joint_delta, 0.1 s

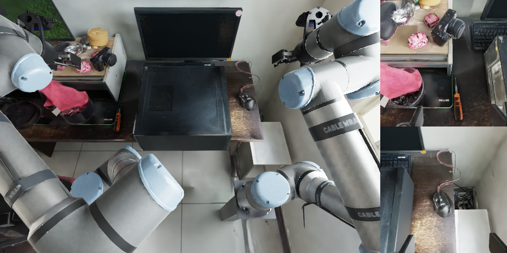R joints -72 -54 -111 -77 81 16, 379 -382 431, 49 -1 -87, -1 -100 1, 88. L joints -44 -55 -110 -84 70 40, 382 390 421, 48 -1 -88, 2 -100 2, 81. Camera -143 -40 926, 49 0 -87, -1 -100 0

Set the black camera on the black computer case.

L404370542556560492496
